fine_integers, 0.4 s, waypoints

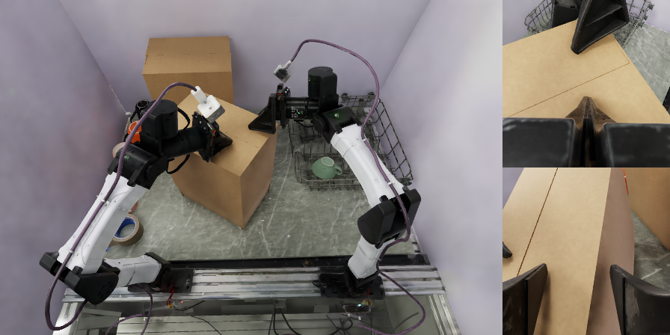R 364 9 380, 22 95 -20, 88 -28 -39, 70. L 274 81 396, 54 -79 -28, -82 -57 -1, 0. Camera -178 9 956, 55 2 -83, 3 -100 0
36413,912,38001,-16842,-8543,-9830,7001,27375,8077,39637,19007,-10051,14271,0

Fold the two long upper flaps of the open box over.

36209,336,42680,-16058,-7755,-10681,7056,26083,8703,43968,18173,-9404,14826,1280
